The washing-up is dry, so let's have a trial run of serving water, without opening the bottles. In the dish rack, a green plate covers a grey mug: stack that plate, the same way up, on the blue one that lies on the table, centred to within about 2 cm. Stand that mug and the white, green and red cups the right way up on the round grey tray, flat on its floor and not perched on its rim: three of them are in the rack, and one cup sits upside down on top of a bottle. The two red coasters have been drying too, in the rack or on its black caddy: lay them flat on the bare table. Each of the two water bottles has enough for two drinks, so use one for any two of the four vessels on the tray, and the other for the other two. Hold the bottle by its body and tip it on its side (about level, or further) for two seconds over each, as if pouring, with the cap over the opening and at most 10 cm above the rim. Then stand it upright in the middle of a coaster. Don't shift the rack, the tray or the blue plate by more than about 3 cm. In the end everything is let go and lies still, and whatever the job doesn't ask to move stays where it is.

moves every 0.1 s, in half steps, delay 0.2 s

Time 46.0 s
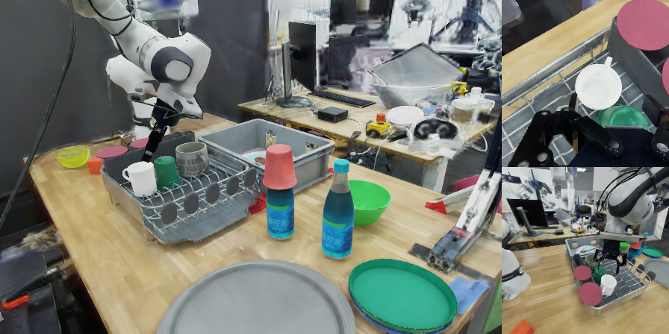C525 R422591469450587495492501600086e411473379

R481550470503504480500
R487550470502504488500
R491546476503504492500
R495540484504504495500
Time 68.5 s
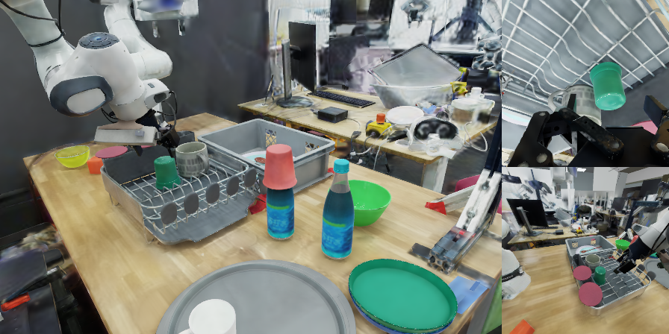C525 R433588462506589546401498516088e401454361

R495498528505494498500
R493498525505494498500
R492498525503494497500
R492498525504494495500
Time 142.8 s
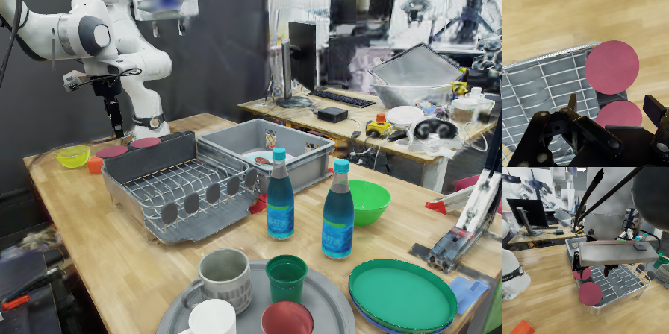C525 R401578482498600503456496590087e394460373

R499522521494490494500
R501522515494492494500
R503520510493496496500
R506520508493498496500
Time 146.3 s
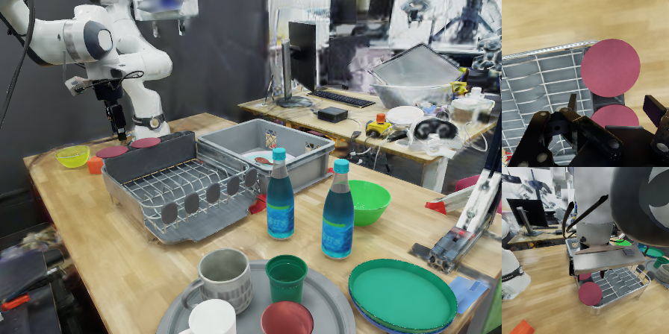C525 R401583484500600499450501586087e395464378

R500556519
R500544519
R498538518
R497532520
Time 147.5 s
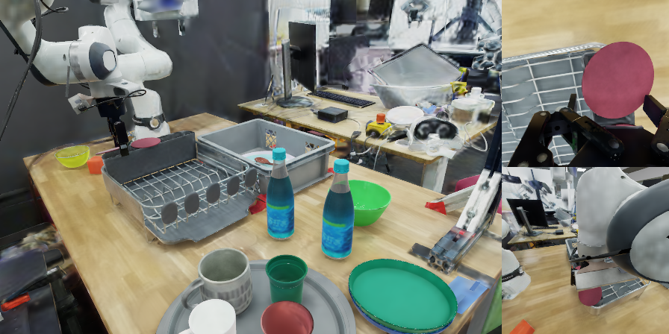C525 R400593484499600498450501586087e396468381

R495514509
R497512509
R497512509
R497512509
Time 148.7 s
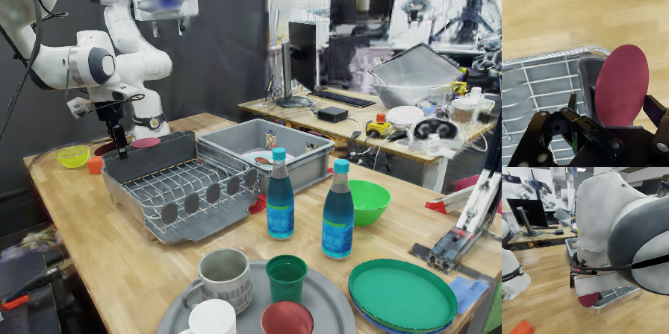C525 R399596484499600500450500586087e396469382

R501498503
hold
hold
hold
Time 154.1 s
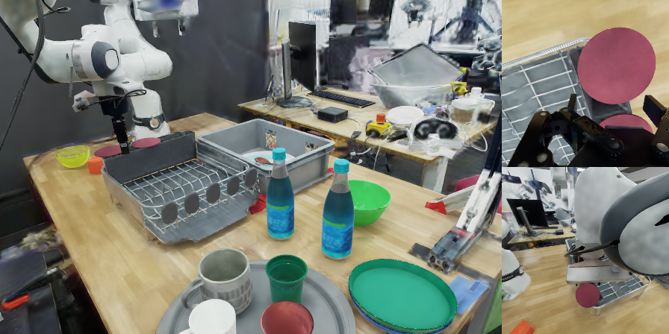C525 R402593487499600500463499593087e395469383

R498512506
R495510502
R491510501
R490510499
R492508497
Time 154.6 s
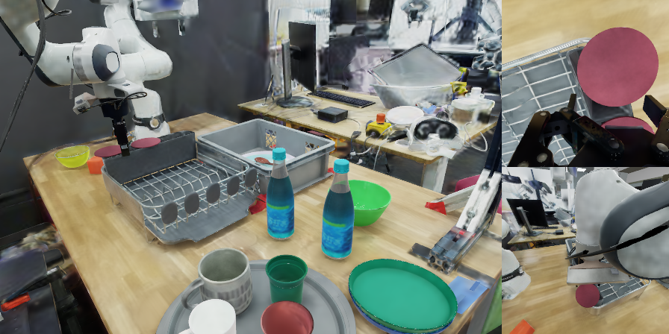C525 R401594487499600500463499593087e395470383

R498506495
R503504492
R507502492
R510502491
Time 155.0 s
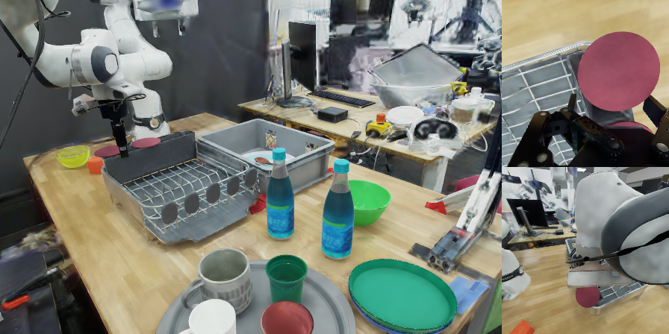C525 R400595486499600500462499593087e395470383

R510500489
R508498488
R508498490
R504498493
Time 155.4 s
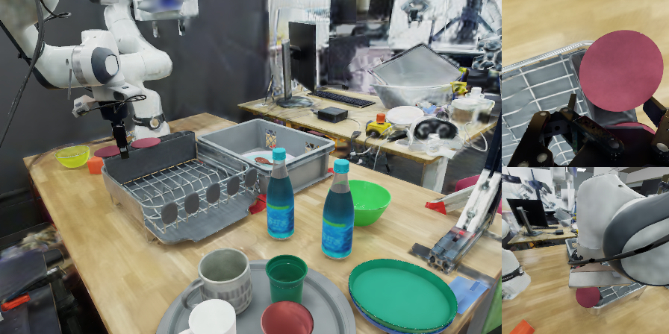C525 R401596485499600501462499593087e395470383

R504498493
R504498495
R504498495
R504498495
R506498496
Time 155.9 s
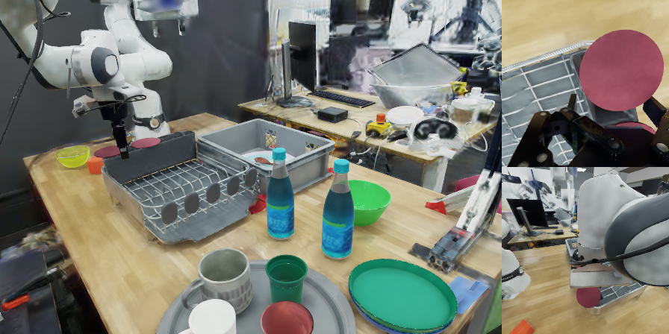C525 R401596485499600501462499593087e395469382

R503500497
hold
hold
hold
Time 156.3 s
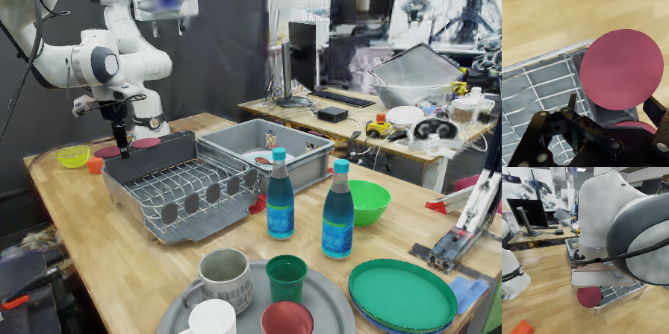C525 R402595484500600500462500593087e395469382

hold
hold
R494500504
R489500507
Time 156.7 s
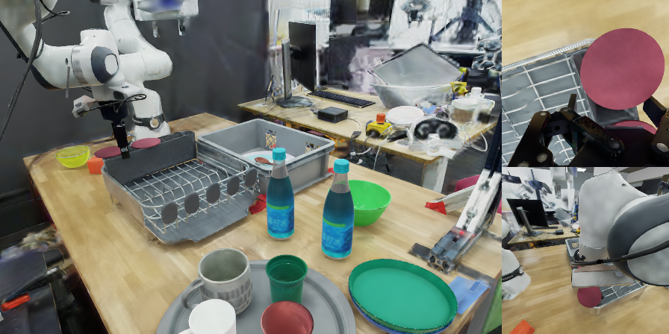C525 R402595484500600500462500592087e395469382

R485500506
R482502504
R482502502
R483502500
R485502501
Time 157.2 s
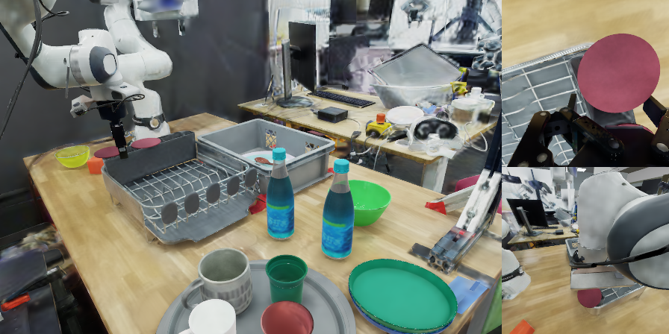C525 R400595484500600500461499592087e395469382

R487500500
R491500501
R493500502
R495500502
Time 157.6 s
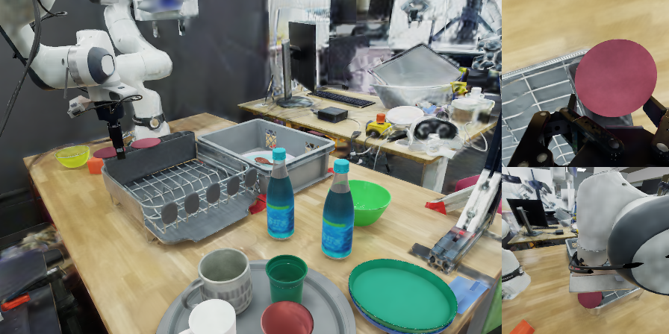C525 R399596484499600500461500592087e395469382

R495500502
R495500502
R495498502
hold
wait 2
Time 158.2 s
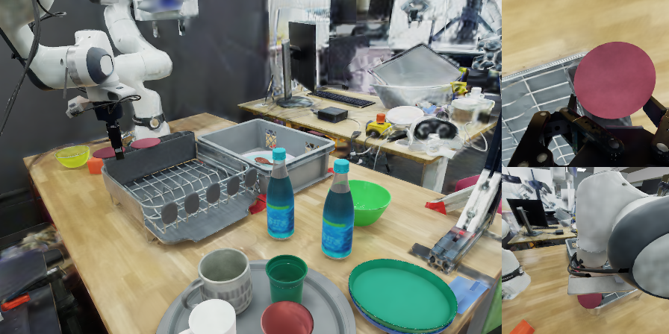C525 R398595484499600500462500592087e395469382

R504500501
R504500501
hold
hold
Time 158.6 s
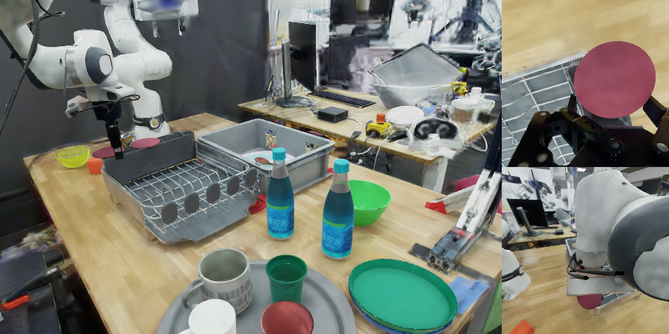C525 R398595484500600500462500593087e394469382

R498500499
R494502498
R494502498500500500481
R497502497500500500481
R499502497500500500482
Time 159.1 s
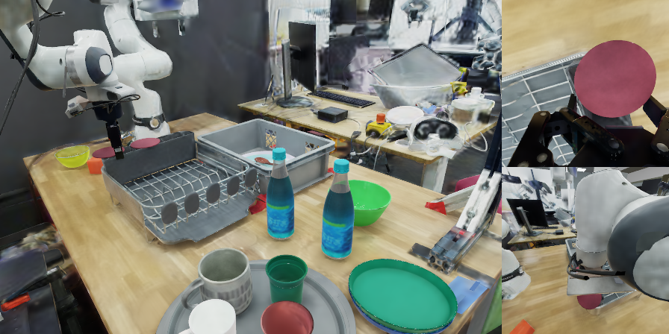C525 R398595484500600500462500593087e394469382

R499502497500500500483
R499502497499500502486
R499502497499500502486
R499502497499500502486
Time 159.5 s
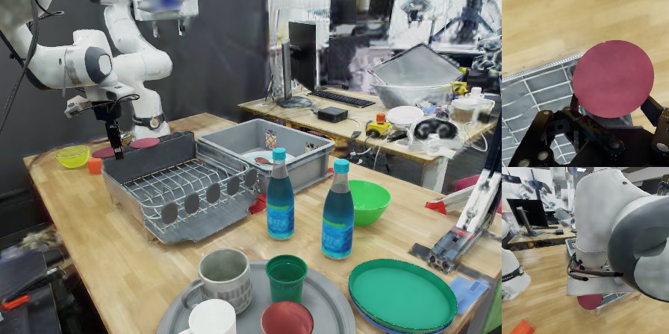C525 R397595484500600500462500593083e394468382

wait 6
R499490497
R499478497
R499450497
R499422497
R497430497
R496446494
R494470492
R494488492495496502490
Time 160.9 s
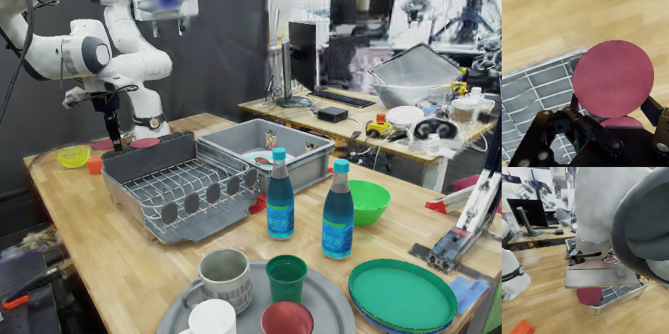C525 R398588485501600502463499593083e393466380

R494494492495496502490
R496492494495496502490
R497490497
R497490501
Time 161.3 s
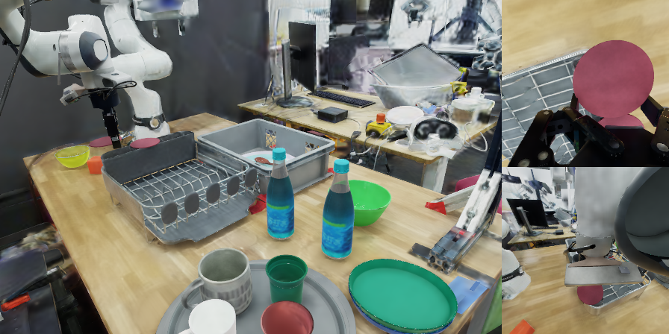C525 R398587484501600501463499593083e393464379

R501492504
R500494506
R501498504
R501502504
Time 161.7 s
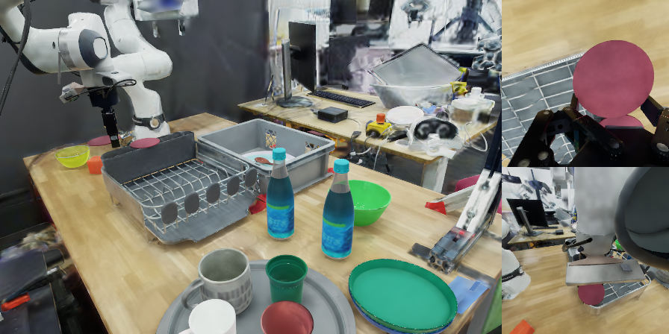C525 R397586483500600500462500592083e393464378

R499504502
R499504502
R499504502
R499504502
R499504502
R499504502
R499504502
R499504502
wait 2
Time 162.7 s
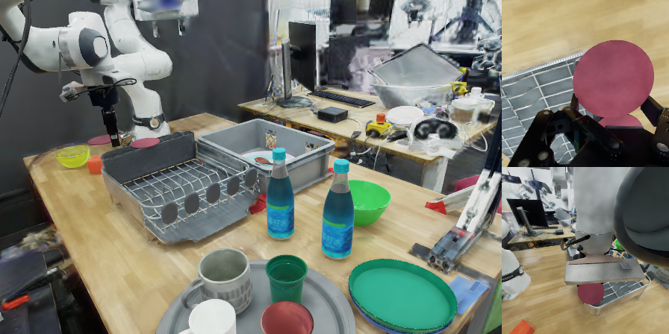C525 R397585484500600500461500592083e393464378

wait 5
R490494473503498499490
R478488446503494499490
R479486444503492499490
R482482424505488498490
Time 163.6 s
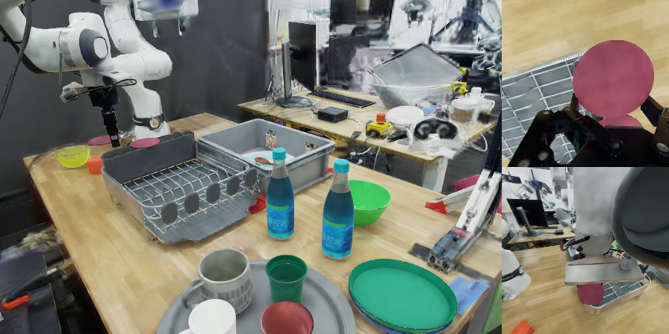C525 R397586483500600499461501592083e393464378

R485482408505484498490
R486484392507480498490
R490492382508478496490
R492498377508474496490
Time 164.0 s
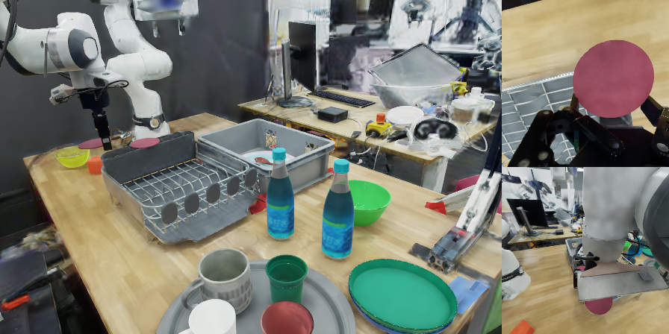C525 R393585476500600499456501590083e391460374

R494502375508474496490
R497522387508472496490
R501542399510470495490
R501556411510470495490
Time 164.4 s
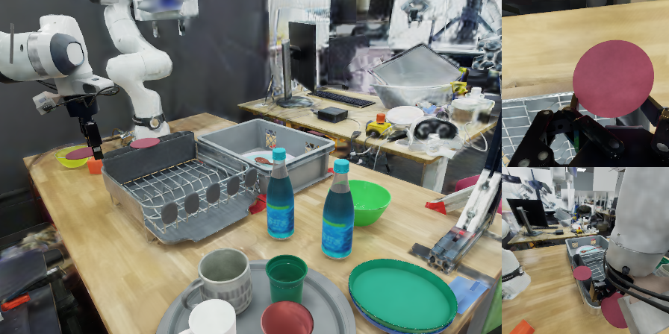C525 R391587462501600500445500583083e389453366

R505572430508470494490
R510580446509472492490
R511586462508472494490
R512596472508474496490
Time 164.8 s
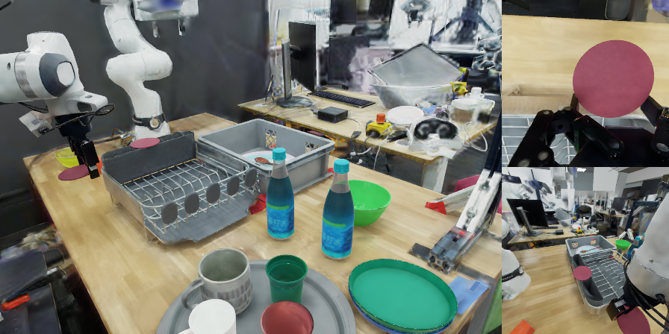C525 R390596451501600503434499575083e389452363

R507600479508474496490
R503602484508474496490
R499572489507482498490
R496564492505488498490
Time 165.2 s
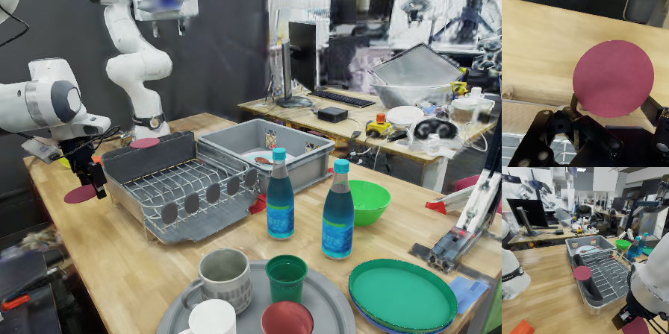C525 R392609447503600505425499566083e392457369

R498554499505490498490
R499550502505492498490
R497548503507494498490
R497542503507496498490
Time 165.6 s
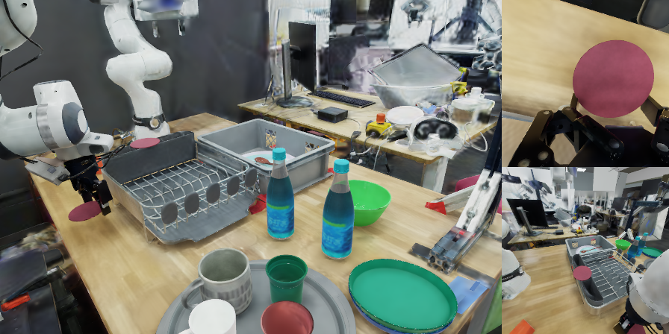C525 R392620445503600506420499560083e393463377

R497530501506498500490
R497524503
R497518503
R499518504
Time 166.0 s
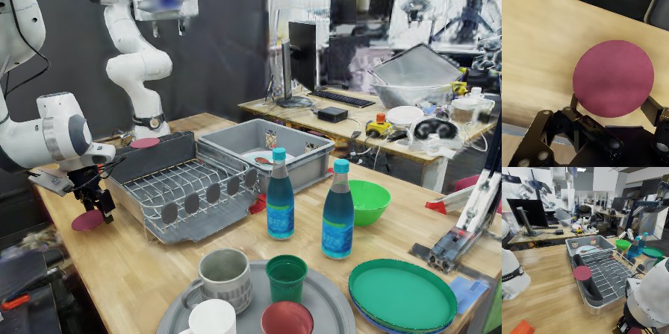C525 R392626445502600506419498558083e393467381

R497518501
R496520501
R496516501
R496510501
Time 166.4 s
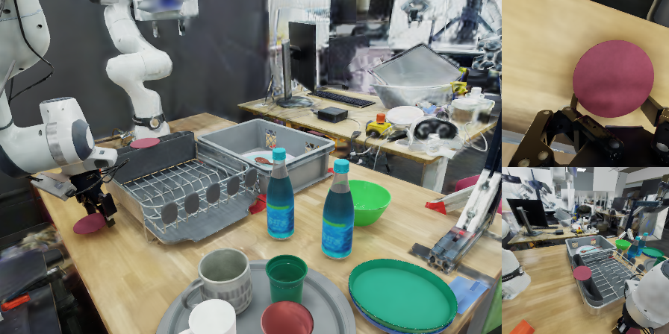C525 R392629445502600506419498558083e393469383

R495504502
R496500501
R496498501
hold
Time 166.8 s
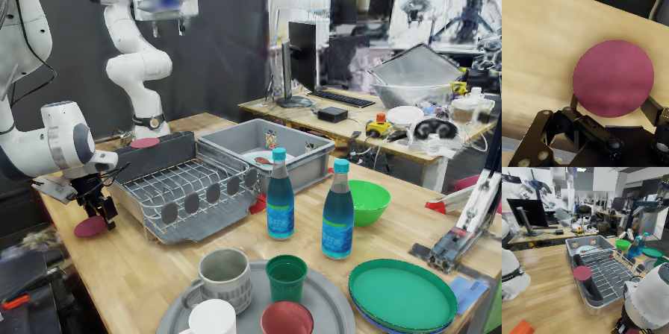C525 R392631445502600507419498558083e393470384

R497500497
R498498495
R498498493
R500498494
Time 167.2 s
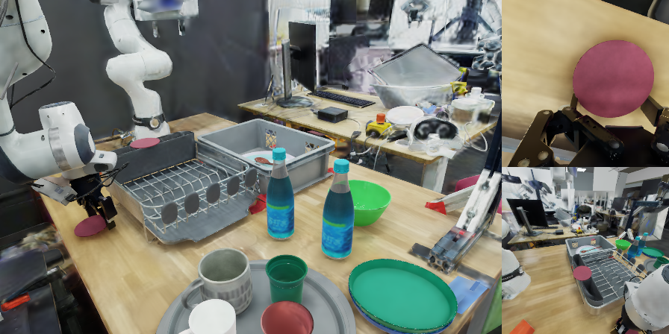C525 R392631446503600509419497558083e392471384

R501498496
hold
hold
hold
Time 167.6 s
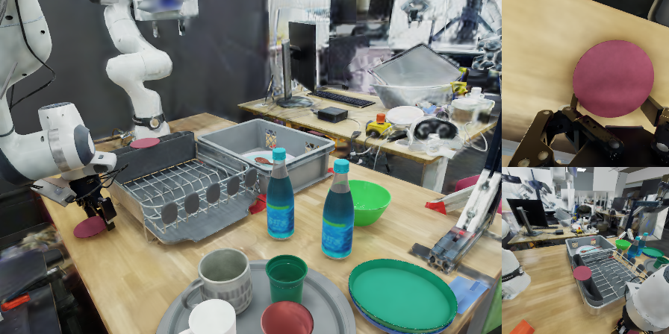C525 R391630445503600509419497558083e392471384

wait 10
R499504496
R499506496
R499508497
R500508500
R500508500501500498514
R499506502501498498506
